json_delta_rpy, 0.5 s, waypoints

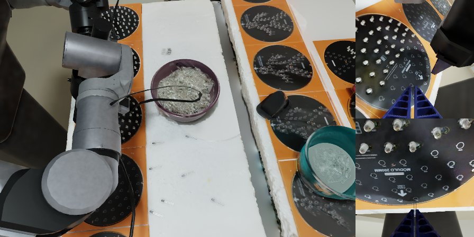R 131 -4 29, -37 0 -93, 0 -100 0, 4. L 169 90 60, 9 -89 -44, -67 -38 64, 6. Camera 381 -323 643, 3 45 -89, 100 -7 0

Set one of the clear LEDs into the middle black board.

{"right": {"position": {"x": 0.0, "y": -0.5, "z": -13.0}, "rotation": {"roll": 0.8, "pitch": -0.3, "yaw": 0.1}, "grip": 0.00}, "left": {"position": {"x": -0.2, "y": -0.1, "z": -0.1}}}
